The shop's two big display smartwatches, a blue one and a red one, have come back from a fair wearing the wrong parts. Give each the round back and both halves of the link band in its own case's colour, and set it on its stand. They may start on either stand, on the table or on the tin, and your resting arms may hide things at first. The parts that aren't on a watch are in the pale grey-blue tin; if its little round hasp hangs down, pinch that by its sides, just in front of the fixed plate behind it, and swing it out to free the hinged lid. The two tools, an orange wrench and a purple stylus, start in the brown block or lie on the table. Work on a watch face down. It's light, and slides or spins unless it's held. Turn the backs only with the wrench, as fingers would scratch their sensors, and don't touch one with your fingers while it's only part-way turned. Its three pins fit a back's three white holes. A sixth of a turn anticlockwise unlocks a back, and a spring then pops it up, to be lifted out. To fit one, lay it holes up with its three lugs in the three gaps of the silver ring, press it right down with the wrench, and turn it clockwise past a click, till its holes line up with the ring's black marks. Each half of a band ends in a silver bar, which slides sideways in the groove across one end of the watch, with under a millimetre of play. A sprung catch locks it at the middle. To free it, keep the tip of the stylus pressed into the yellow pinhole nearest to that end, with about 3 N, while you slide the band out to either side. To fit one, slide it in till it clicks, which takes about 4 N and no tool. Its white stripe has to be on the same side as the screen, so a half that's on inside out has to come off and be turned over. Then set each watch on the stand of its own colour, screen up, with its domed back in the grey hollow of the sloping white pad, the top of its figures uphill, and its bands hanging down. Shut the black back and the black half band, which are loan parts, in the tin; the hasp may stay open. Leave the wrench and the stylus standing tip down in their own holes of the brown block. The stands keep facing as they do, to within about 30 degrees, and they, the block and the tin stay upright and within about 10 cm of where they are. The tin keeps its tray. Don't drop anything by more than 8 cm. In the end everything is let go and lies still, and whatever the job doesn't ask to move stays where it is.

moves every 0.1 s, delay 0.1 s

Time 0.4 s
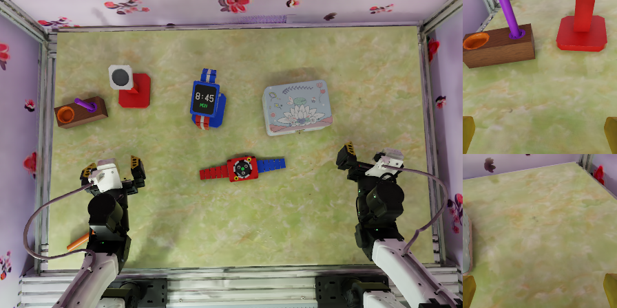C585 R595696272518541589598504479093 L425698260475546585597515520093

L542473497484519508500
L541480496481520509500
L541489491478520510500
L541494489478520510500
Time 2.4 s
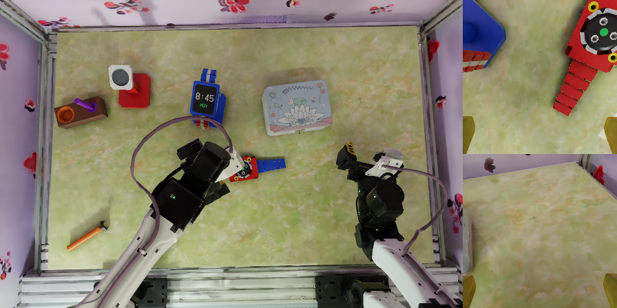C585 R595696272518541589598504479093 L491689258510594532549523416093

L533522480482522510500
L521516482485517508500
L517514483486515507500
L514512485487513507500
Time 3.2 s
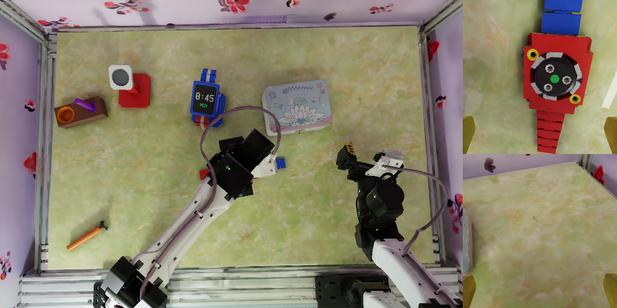C585 R595697272518541589598504479093 L508699257506599512520511403093

L500510490493504504500
L501510491493504503500
L502510492494503503500
L502510492494503503500
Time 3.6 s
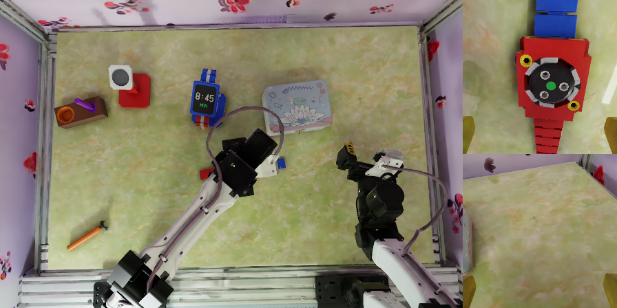C585 R595697272518541589598504479093 L509702257505599510518509402093

L503509493494503502500
L503507493495503502500
L502505491495502502500
L501502491495502501500
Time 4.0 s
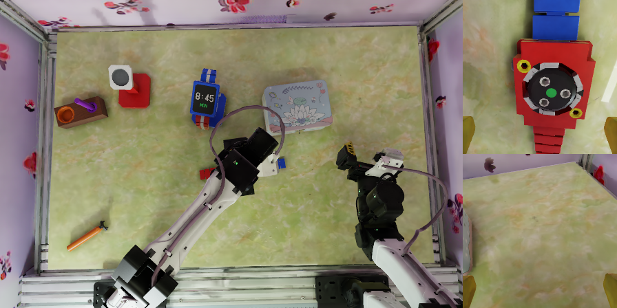C585 R595697272518541589598504479093 L509704257504600509517508402093

L501502492495502501500
L501502492495502501500
L501502492495502501500
L500502492496502502500
L499501492496501502500
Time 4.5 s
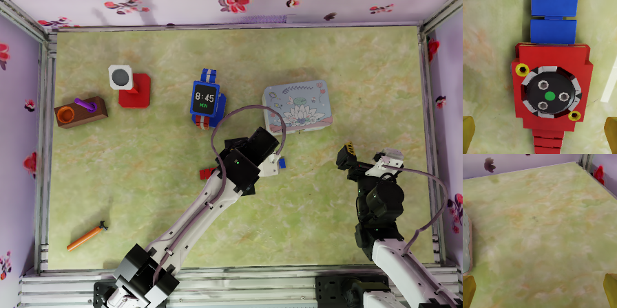C585 R595697272518541589598504479093 L510705257505600507516507401093

L498501494497501501500
L498500496
L498500499
hold
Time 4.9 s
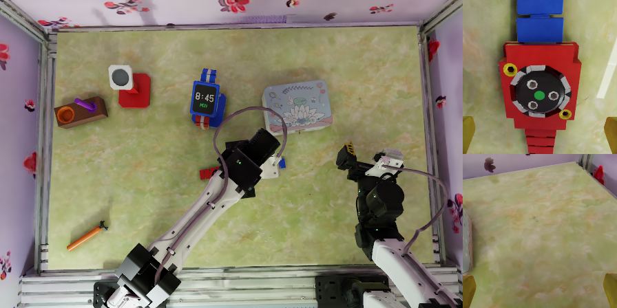C585 R595697272518541589598504479093 L510705255504600504514504401093

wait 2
L499506501500499501500
L500512501499499502500
L500517501498499503500
L500520502498499503500
L501515503
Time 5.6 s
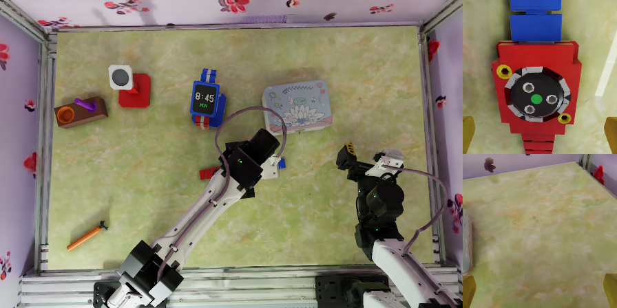C585 R595697272518541589598504479093 L510708254502600502514501401093

L502509504500499501500
L503507505
L503508506500499501500
L502510505
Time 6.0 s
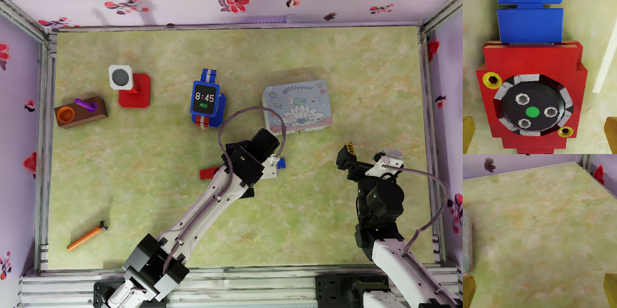C585 R595697272518541589598504479093 L509711254500600500514500401093

L502510504
L501507503500499501500
L501505503
L501505503
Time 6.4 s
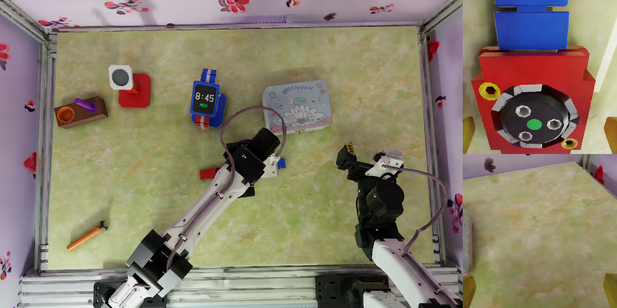C585 R595697272518541589598504479093 L510714254499600499514499401093

L501503503
L501501503
L501501503
L501501503
L501501503
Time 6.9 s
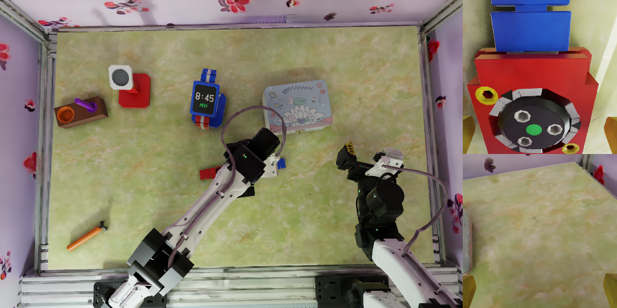C585 R595697272518541589598504479093 L510714254499600498514498401093

L501500503
L501500503
L500499502
hold
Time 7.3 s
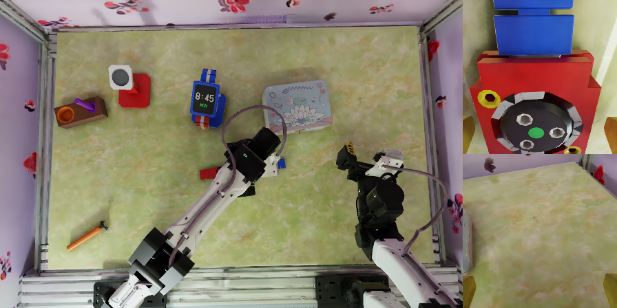C585 R595697272518541589598504479093 L510715255499600498514499401093

hold
L500500501501500500460
L500500501501500500460
L500500501501500500478
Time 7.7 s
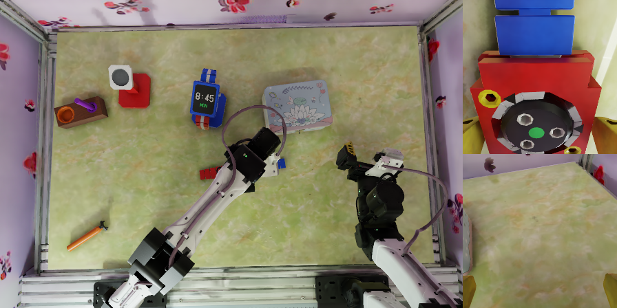C585 R595697272518541589598504479093 L510715255499600499515499401070

L500500501500500500487
L500500500500500500487
L500500501500500500487
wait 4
L501495500501500500490
L500491500502500499490
L500483501503500498490
L501476500504500496490
L501465500506500495490
L501453501508500493490
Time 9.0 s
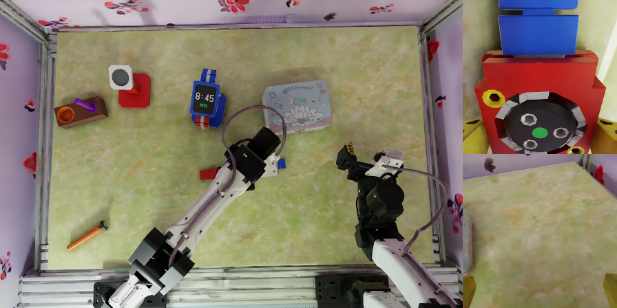C585 R595697272518541589598504479093 L510714255499600499515499401066

L501455501508500493490
L501461501507500494490
L500473499504500496490
L499482498503500498490
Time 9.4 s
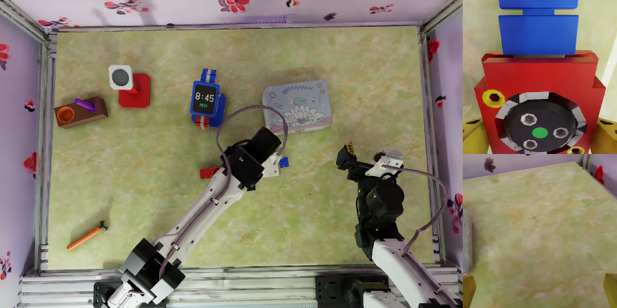C585 R595697272518541589598504479093 L511707256503600503515503401066

L498484498502500498490
L498484498502500498490
L499484498502500498490
L500485500502500498490
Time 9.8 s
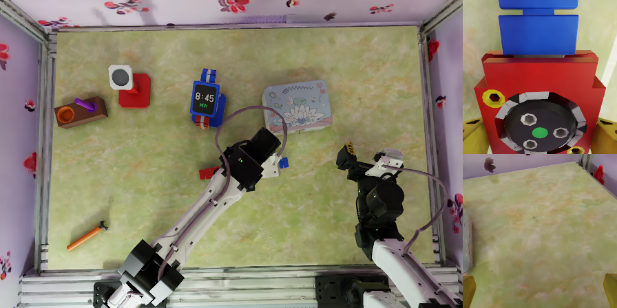C585 R595697272518541589598504479093 L510706255503600504515503401066

L500490500
L499498499
L499502499
L499503498
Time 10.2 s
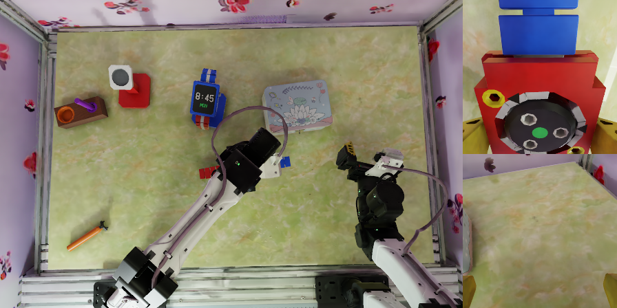C585 R595697272518541589598504479093 L511702256505600506515505401066

L499503498
L499503499
L499503499
L499503499
L499503499
L499502499
L500502499
L486495498
L473488497500501501490
L463480496
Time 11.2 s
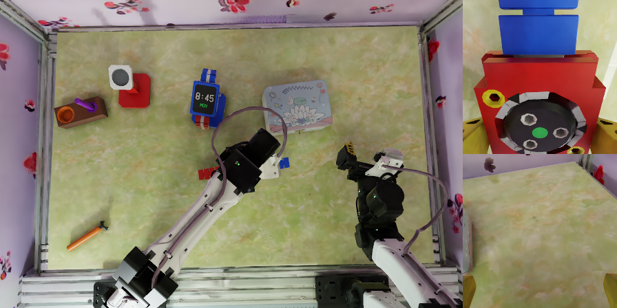C585 R595697272518541589598504479093 L509703254504600504515504401066

L469474501503503499490
L468473503504504498490
L465479500504506499490
L466486497502506500490
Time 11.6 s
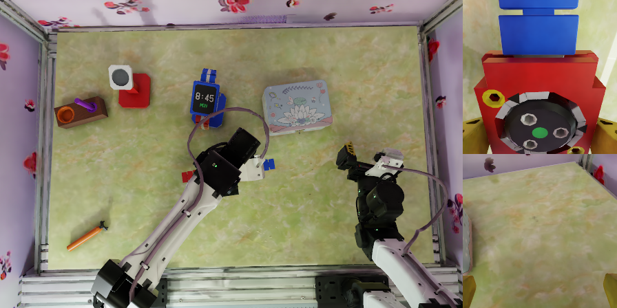C585 R595697272518541589598504479093 L498697253503600504515504401066

L464496502503506500490
L465504507504507500490
L471508507504507499490
L474514510505507499490
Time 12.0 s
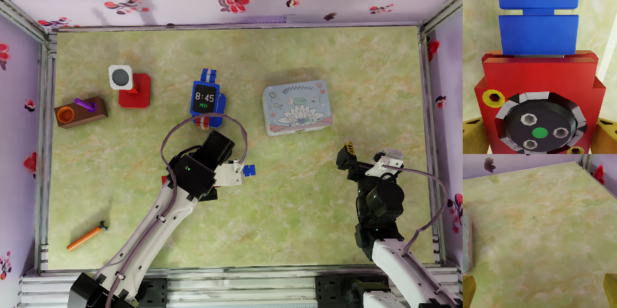C585 R595697272518541589598504479093 L485698249500600501513501401066

L476516511506507498490
L477517511507507498490
L485510512507506497490
L492508511506505497490
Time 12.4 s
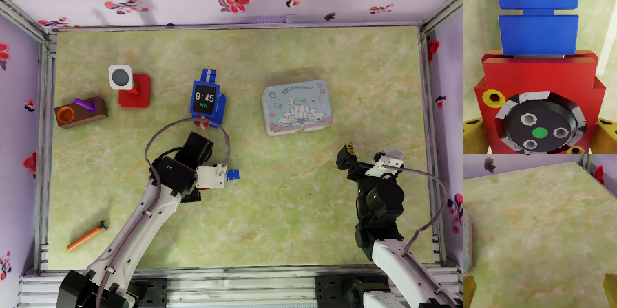C585 R595697272518541589598504479093 L475705248499600499509499400066

L496508509506505498490
L495510506504504499490
L494509504503503499490
L497507507503502499490
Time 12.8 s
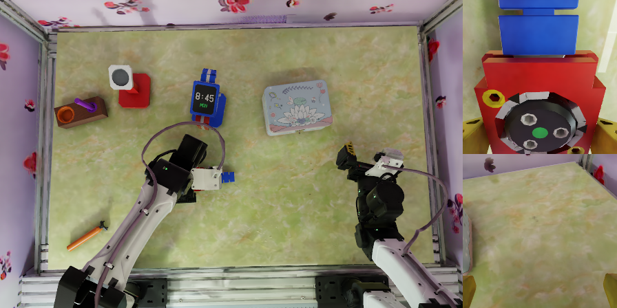C585 R595697272518541589598504479093 L473709247499600499507499400066

L499507507503502499490
L500508507502502499490
L500510506
L499512505500502500490
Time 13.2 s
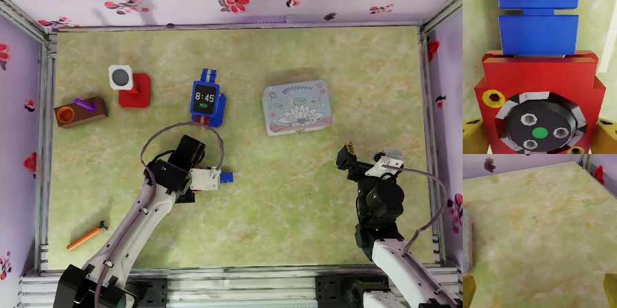C585 R595697272518541589598504479093 L472710247499600499506499400066

L499515505
L499515505499502501490
L499515505
L499513504
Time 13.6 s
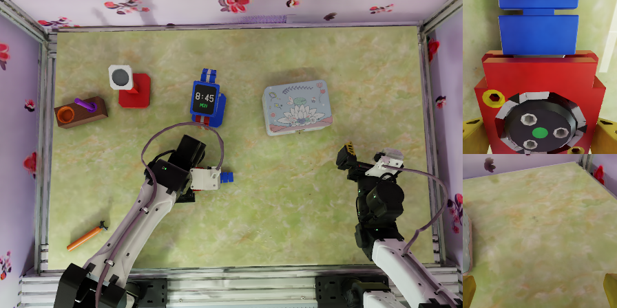C585 R595697272518541589598504479093 L472711247499600499506499400066

L499511505
L499510505
L499509504
L499505503
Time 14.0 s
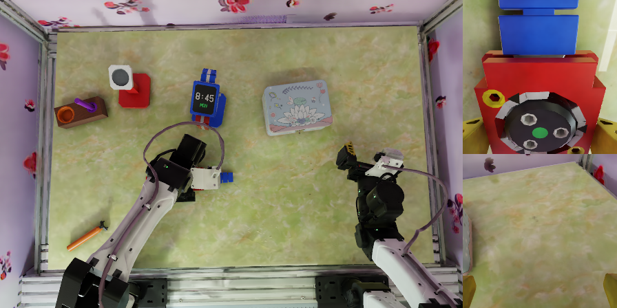C585 R595697272518541589598504479093 L472713247498600498505498400066

L500502502
hold
hold
hold
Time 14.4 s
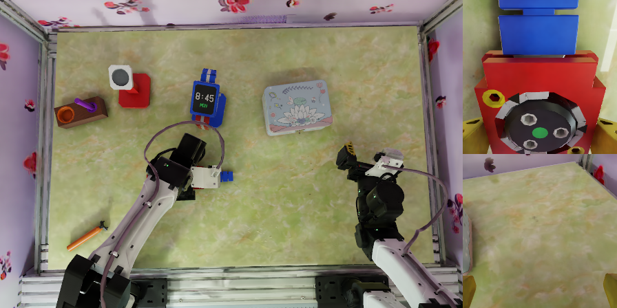C585 R595697272518541589598504479093 L472714248499600499504499400066

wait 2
L499500499500499500528
L499500499500499500528
L500500499500499500520
hold
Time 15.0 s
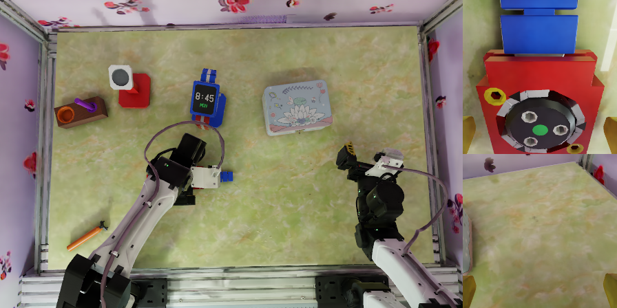C585 R595697272518541589598504479093 L472714248498600498504499400092

hold
hold
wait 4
L500489500503500499500
L500479501506500497500
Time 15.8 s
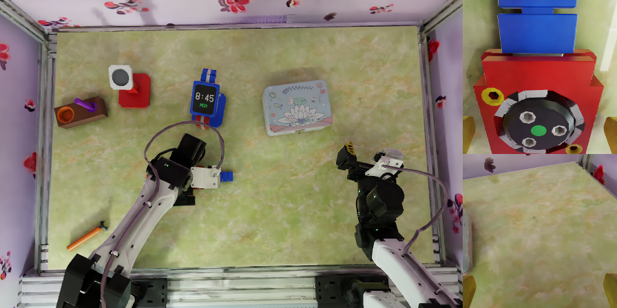C585 R595697272518541589598504479093 L472714248498600498505498400092

L501469501508500496500
L502459504511500494500
L503466505509500495500
L501479502505500497500
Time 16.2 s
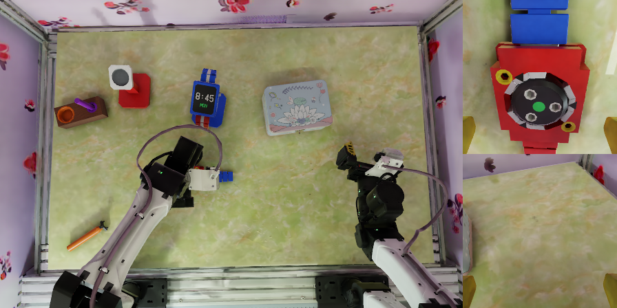C585 R595697272518541589598504479093 L472708248501600505505505400092

L500491499
L499495498
L499495499
L499495499
L500495499
L500495499
L500495499
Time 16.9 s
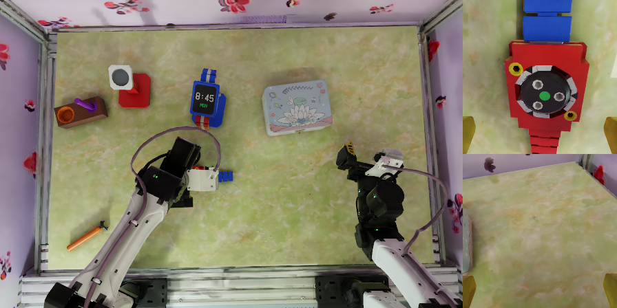C585 R595697272518541589598504479093 L472705249503600508505508400092

L500496499
L500498498
L500500498
hold
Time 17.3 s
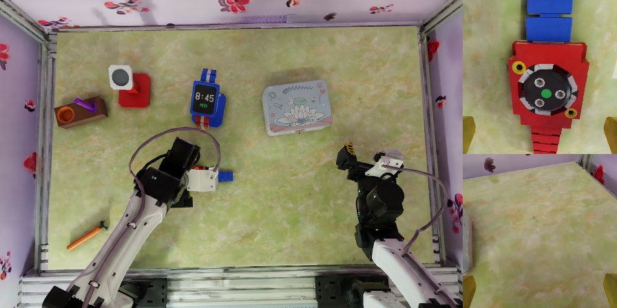C585 R595697272518541589598504479093 L472704249503600509505509401092

hold
hold
L505494508503494497500
L509489517505488493500
